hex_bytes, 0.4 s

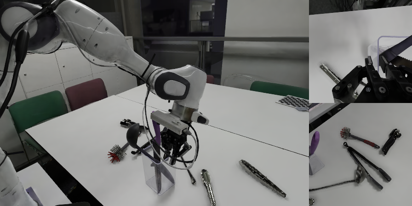R 25 474 547, -31 93 -20, -67 -6 74, 24. Camera 627, -3 41 91, 100 6 0

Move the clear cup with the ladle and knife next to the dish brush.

7FF7FE810800800800B90
